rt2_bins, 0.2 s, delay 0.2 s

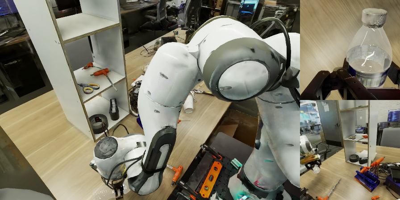R 406 306 98, 7 -8 -99, -83 55 -10, 56. Camera 99 461 855, 50 -58 -65, -75 -66 0

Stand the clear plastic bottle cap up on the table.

0 126 127 134 103 138 139 207
